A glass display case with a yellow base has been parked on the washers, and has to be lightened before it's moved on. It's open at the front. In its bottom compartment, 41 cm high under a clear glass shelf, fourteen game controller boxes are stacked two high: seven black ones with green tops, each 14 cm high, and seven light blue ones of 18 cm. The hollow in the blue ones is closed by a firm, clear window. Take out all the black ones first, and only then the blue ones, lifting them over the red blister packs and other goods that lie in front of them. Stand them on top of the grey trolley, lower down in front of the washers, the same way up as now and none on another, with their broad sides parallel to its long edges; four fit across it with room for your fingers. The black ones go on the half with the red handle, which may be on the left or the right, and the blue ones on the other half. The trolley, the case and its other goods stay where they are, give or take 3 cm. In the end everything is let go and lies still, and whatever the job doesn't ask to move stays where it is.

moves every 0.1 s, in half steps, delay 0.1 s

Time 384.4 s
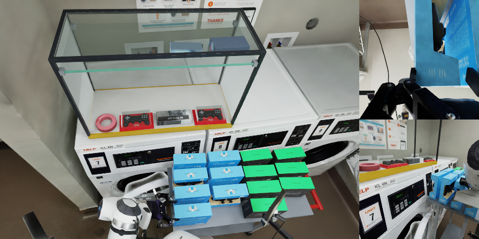C554 R513767313585552512487499599071e542690239

R463456483
R457448483
R446428481497504500517
R436412479496504499517
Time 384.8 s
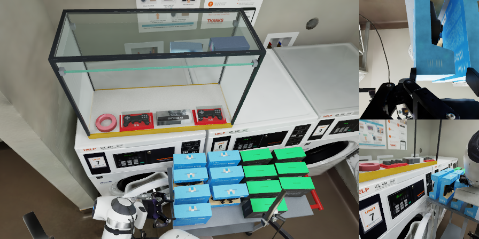C554 R509762312585552512487499599071e540688240

R433404479496504499517
R435404481494504500506
R445416482493504499500
R453426482492504500500
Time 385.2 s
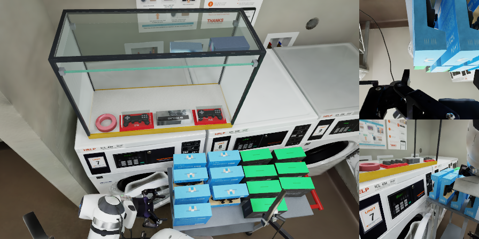C554 R500750311585551513487497599088e536686242

R469448483490504499500
R483466483490502499500
R491480483489502500500
R496488482489502500500
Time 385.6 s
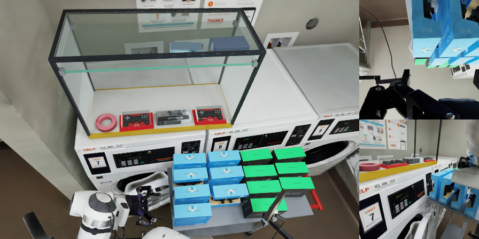C554 R496744311585551512488496599088e532683244

R497488480489500500500
R498488482490500502500
R497488486493500501500
R497492492
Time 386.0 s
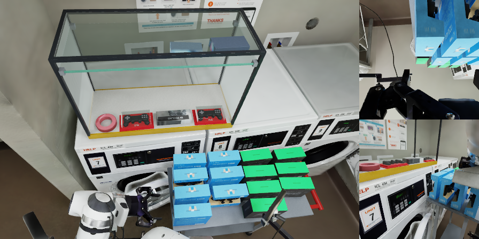C554 R495743310585551511488499599088e532683244

R499496496
hold
hold
hold
